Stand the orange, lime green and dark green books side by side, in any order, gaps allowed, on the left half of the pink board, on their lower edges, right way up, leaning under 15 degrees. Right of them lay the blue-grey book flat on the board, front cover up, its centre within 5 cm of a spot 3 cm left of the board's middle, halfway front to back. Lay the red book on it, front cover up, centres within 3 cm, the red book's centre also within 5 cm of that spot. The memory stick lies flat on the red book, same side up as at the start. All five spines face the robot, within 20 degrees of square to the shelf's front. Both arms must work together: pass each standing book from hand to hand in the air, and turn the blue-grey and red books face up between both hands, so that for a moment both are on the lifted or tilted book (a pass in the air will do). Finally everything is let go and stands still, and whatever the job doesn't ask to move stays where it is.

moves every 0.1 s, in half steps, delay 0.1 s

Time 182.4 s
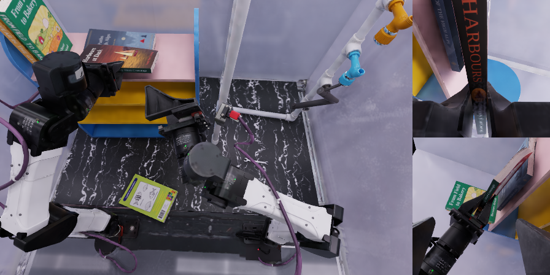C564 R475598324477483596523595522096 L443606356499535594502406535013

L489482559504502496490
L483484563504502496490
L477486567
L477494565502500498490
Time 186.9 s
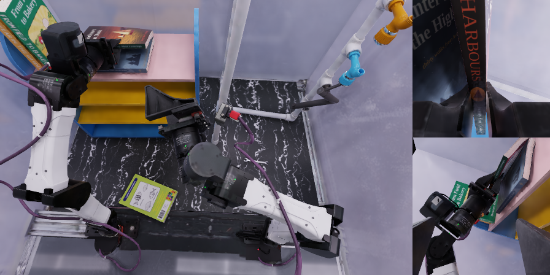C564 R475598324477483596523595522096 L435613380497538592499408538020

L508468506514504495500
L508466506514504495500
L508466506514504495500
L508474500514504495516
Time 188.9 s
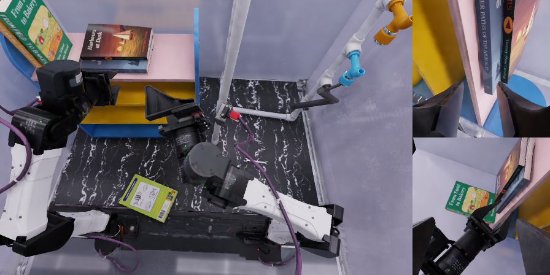C564 R475598324477483596523595522096 L436618353495546589505411546041

L501428472519500485500
L501440478517500485500
L503436482519500483500
L503434484521500483500
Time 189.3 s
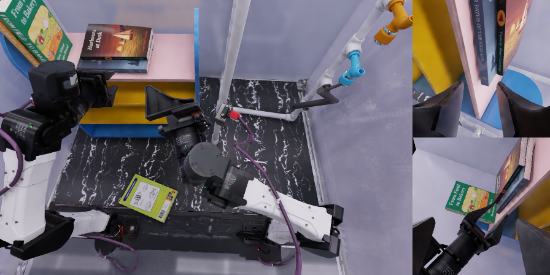C564 R475598324477483596523595522096 L436615351495545589505411546041

L505438486521502485500
L505452488518502489500
L506466492514502491500
L504478496508502496500
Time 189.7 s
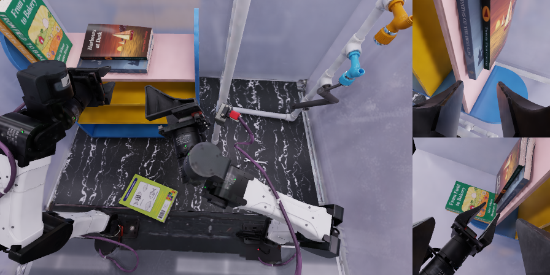C564 R475598324477483596523595522096 L436609349496540592500408540041

L504490502
L502500504
L504506506
L504510506
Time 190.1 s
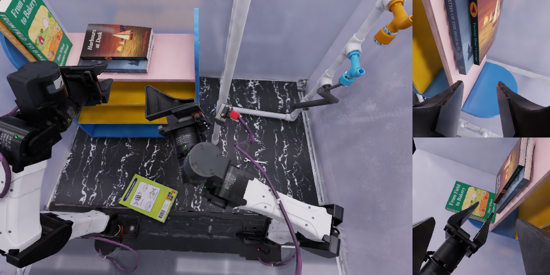C564 R475598324477483596523595522096 L436606348497536593498407536041

L504510506
L504510506
L502508504
L502506502
hold
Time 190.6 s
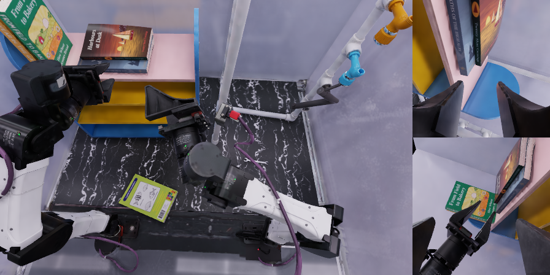C564 R475598324477483596523595522096 L436607349497537593499407537041

hold
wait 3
R500524490494494498481 L493526488492506502492
R497548480490488496481 L489552478486510503492
R499572470486482495460 L482578467478516503480
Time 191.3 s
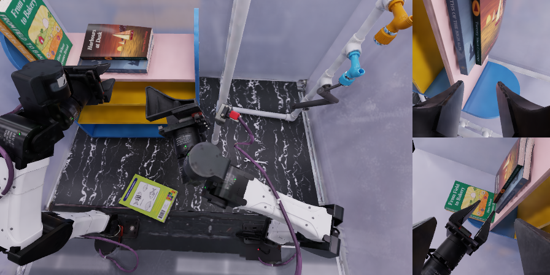C564 R475600324476484596524595521086 L437608349499538592499408538037

R498580462484476497469 L476590457474516503486
R492576456484474499476 L478582457476518503490
R488578453482472501465 L486588455476520503487
R484580451480472501469 L488594457474522503488
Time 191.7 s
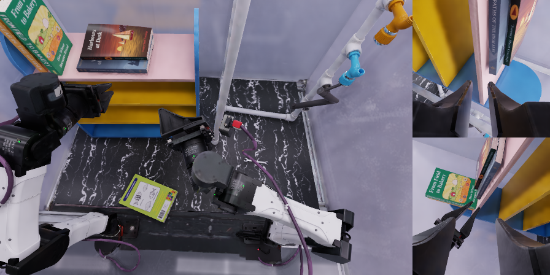C564 R477612320469493595527595516045 L433619343504547588502412547019

R482582453480472501478 L488596459472522501491
R482584455480472499481 L488594459474522501491
R482584453480472501482 L488596457474522501492
R484580453482474501489 L490596456474522501500
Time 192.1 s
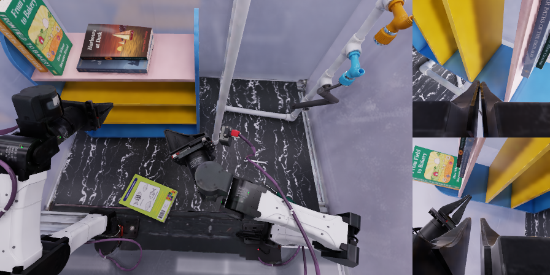C564 R477626315459503591529595510006 L431631338511557581507418557002

R484580451480474501500 L490594454472522501500
R484578451480472501500 L488592453472524501500
R486574453480474503500 L488594453472524501500
R486576453480474503500 L488598449472524501500
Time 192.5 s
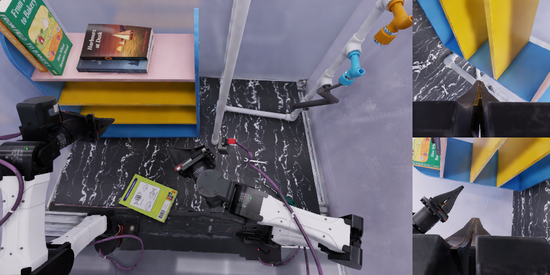C564 R476640309450513585531595504000 L428643333517566573512425565000

R488576451480474503500 L489598446472524501500
R486574451482474503500 L489596444472524501500
R488574451480472503500 L489594444472524499500
R488570451480472503500 L489596442472524499500
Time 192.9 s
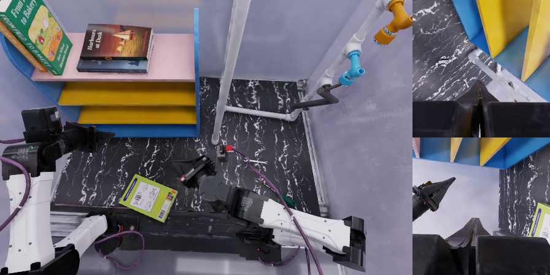C564 R477654304442523578535594498000 L425656327522575562519434573000

R486564451482474505500 L489594442472524497500
R488562455482476507500 L491594440472524497500
R486564457482476507500 L491592440472524497500
R484558457482476509500 L493590442472524497500
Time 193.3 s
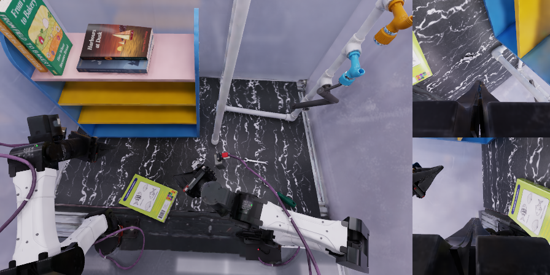C564 R477669297435534568540591493000 L422668321526582551526443578000

R482556459482478509500 L491592442472522497500
R482554461482478511500 L491594444470522495500
R482554463482480511500 L489594444470520495500
R480558463482478509500 L489594444468520494500
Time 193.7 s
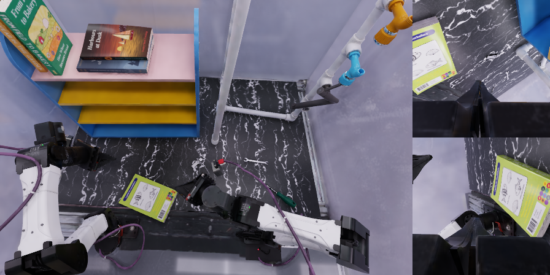C564 R477682291429542557544589489000 L420680315529587539534452581000

R478562463482478507500 L489592442470520493500
R478562465482478507500 L489590442470520495500
R481560469484480509500 L491590444472520495500
R481552473486482511500 L492582450476518497500
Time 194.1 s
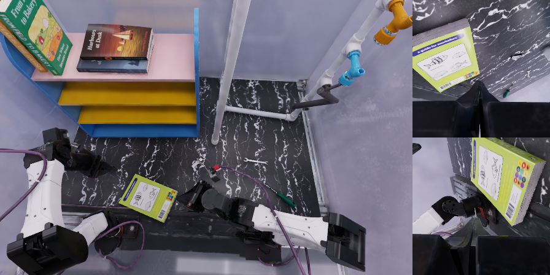C564 R477696285425549545548586485000 L418692310534591524541463583000

R481540477489486513500 L490576456478514499500
R479526483491488512500 L490564460482510499500
R479510489495492514500 L490550466484508499500
R482502495497494514500 L495544468488504499500
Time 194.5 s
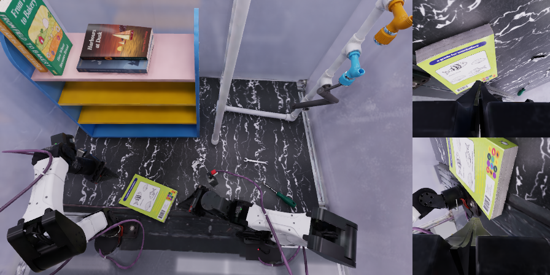C564 R477706281423554536551584483000 L417702306535592515547469583000

R484502499499496514500 L497540470488502499500
R486502501499498512500 L501538470488500497500
R486504503498500510500 L501534472488500497500
R486502503500500510500 L501532474488500497500
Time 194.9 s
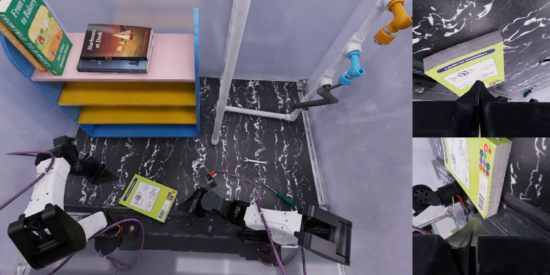C564 R477710279422553533550585482000 L416706305535593513549470582000

R486502503500500510500 L503532474488500497500
R488504501498500510500 L503532472488498497500
R488498503498500510500 L503528472488498497500
R488492503500500510500 L503522472488498497500
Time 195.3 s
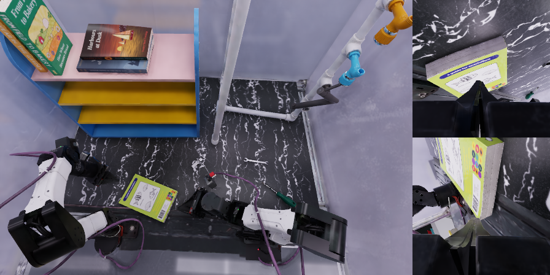C564 R477712279422553532550585482000 L415709304535593512550471581000

R488486505500500510500 L503516474488498497500
R488486505500500510500 L505514474488498495500
R490488504500500508500 L505512472488498495500
R490490504500502508500 L505512472488498495500
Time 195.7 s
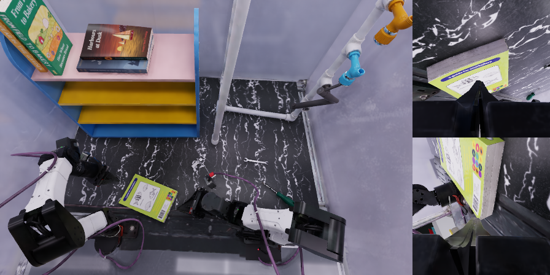C564 R477712279421552532549585482000 L415710304535593512550471581000

R492492504500502506500 L507510474490498496500
R494494502 L505506482492498496500
R496496502 L505502488
L504498492
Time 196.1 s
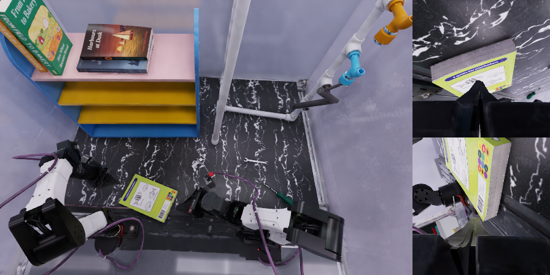C564 R476711279420550532547587482000 L415711302536593509549473583000

L502498496
hold
hold
hold
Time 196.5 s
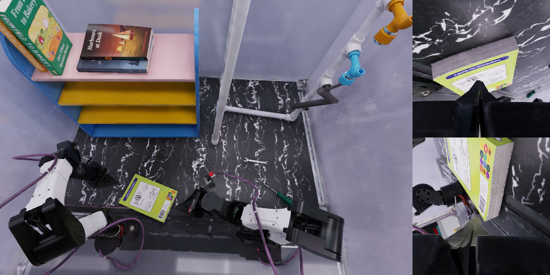C564 R475711279419550532546587482000 L416711301536593508549474583000

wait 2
R496524500 L500518500
R492542500 L500532498
R490552500 L500544498
R490540502 L496542504
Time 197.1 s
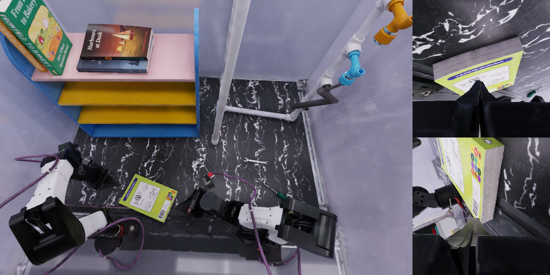C564 R475716280421552532549585481000 L416714300537593506548475584000

R484516503504500508500 L493534512508500504500
R482502503505500512500 L493528516508502506500
R486496503504500510500 L493520514508502504500
R488498501504500508500 L495520512506502504500
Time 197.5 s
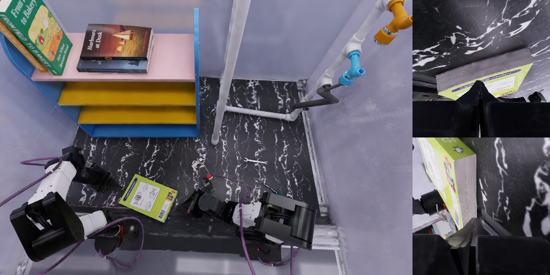C564 R474722280421553531549585481000 L416718299538592506548475584000

R490498500502500506500 L496520510506502504500
R492504500 L498522508506502504500
R492508500 L498522510506502504500
R492506500 L498522510506502504500
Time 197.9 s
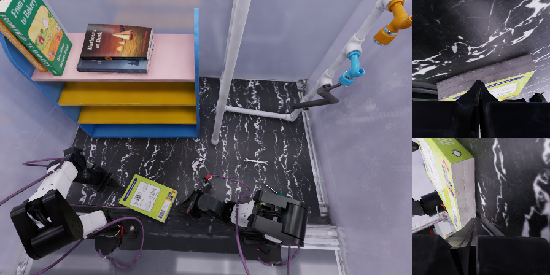C564 R474723280421552532548585481000 L416721299537593506548475584000

R492500500 L498516510506502504500
R492494500 L498510510506502504500
R492490500504500506500 L498506510
R494490500 L498504510
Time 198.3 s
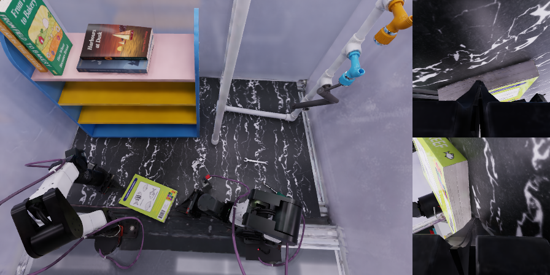C564 R473725280421552532548586481000 L416723299537593507548475584000

R496494498 L498504510
R496494498 L498502508
R498496498 L500502506
hold
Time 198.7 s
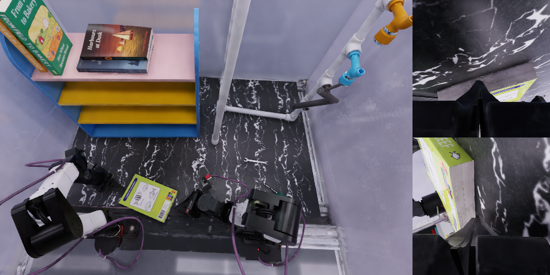C564 R473724281420550532546587482000 L416723300536593508548474584000

hold
hold
hold
hold
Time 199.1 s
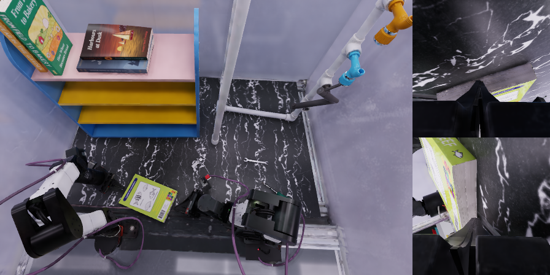C564 R472724280419549533546587482000 L416723300536593508549473583000

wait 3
R496506504498498498500 L504504496498498498500
R492510508498496498500 L508508494496496496500
R480510511 L516506491
R469500517 L520504493
R463494518 L520500495
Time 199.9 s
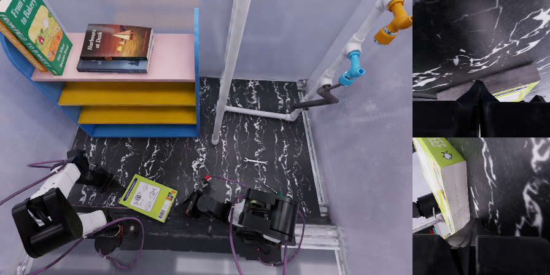C564 R472726280420551532548586482000 L417724299537593507548475584000

R469494515 L514498499
R471476519500500508500 L521492487498498492500
R469458523505502514500 L533490470489500484500
R463428528507504526514 L536488466485500481500
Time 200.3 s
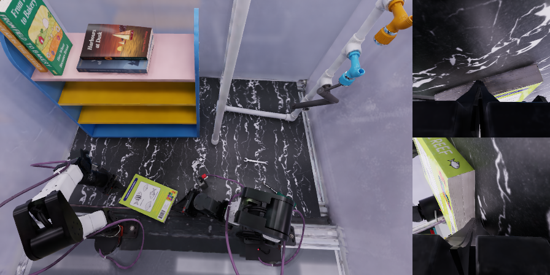C564 R469726281420551532547586482000 L419725299536593507548475584000

R457398530510504536512 L540486460483500479500
R451370532512504543512 L544484456481500475500
R457366532514506545519 L550480450479500473500
R463356532516506549518 L552480448479500471500
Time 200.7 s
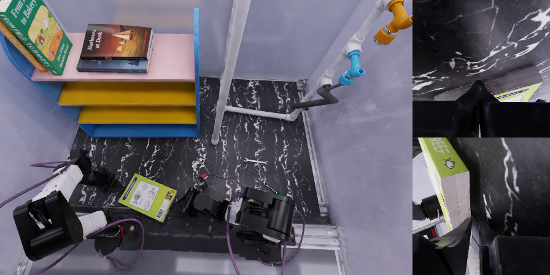C564 R469724281419549532546587482013 L418725300534594509548475584000

R461362532514506549524 L552480448479500471500
R460358534516506551513 L552480448477500471500
R462360534518506549509 L554478445477500469500
R452354538520506551500 L550480450479500473500
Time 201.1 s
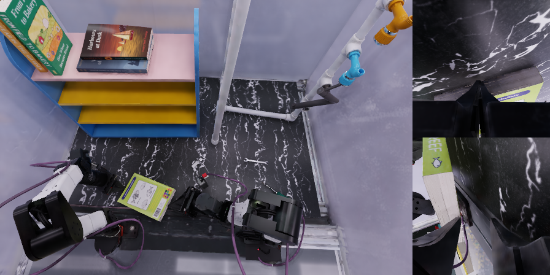C564 R469719281417545532542589484036 L418725300534594509548475584000

R454364538518506547500 L550480450479500471500
R448372538518506545500 L546482454481500475500
R438382541518504541500 L542484458483500477500
R424384546518504543500 L538484462485500479500
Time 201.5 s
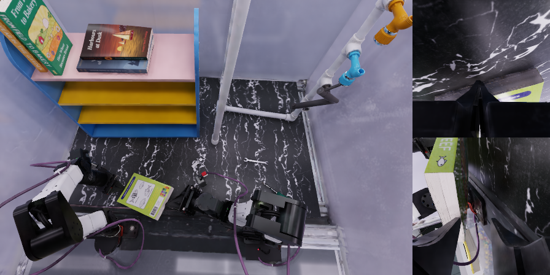C564 R467713282413537533535593487037 L417726300533594509548475584000

R428404545516504535500 L538484462485500479500
R440434543513504523500 L544482458483500475500
R456432538511506522511 L548480456481500473500
R462424536511506522510 L548480458481500473500
